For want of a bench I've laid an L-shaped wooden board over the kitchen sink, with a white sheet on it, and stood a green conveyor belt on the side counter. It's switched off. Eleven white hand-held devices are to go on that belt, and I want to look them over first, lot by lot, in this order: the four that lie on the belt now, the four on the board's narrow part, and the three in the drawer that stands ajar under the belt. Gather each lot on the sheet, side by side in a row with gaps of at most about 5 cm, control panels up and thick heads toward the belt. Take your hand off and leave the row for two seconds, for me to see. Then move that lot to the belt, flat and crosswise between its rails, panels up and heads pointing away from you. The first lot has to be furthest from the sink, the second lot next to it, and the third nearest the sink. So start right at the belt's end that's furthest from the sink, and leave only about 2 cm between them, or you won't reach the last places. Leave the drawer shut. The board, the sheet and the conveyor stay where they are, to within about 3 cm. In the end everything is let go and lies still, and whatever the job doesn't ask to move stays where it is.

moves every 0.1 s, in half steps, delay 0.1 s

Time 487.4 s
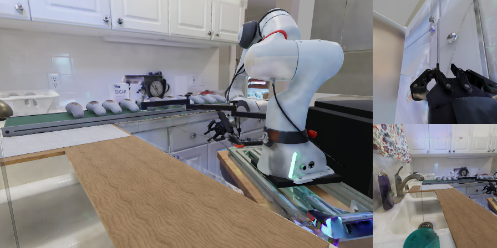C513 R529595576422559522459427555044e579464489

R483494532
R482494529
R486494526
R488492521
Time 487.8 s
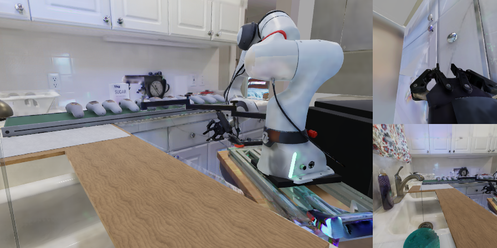C513 R528596578422559522460427555044e578465490

R490492518
R491492516
R492492514
R492492514
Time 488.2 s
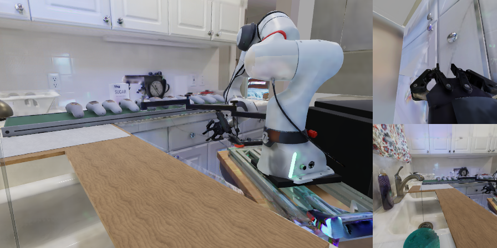C513 R527596579422559522460427555044e578465490

R494492511
R498492508
R498492508
R498492508
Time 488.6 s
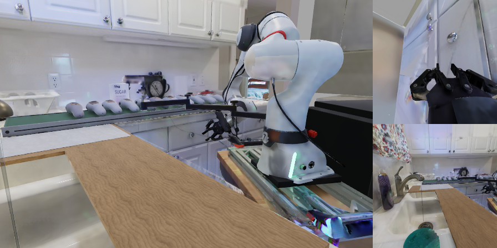C513 R527596579423560521460428556044e578466490

R498492508
R498492508
R498492508
R498492508
R498492508
R498492508
R498492508
R515482485502500501540
R531470465502500501540
R536464456502500501540
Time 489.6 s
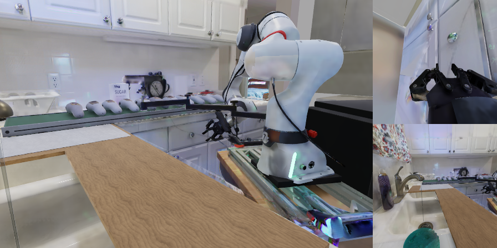C513 R528596579423560521460428556057e578465489

R553436438496502495531
R563416418491502488522
R567390407483502481512
R568374401479502477500
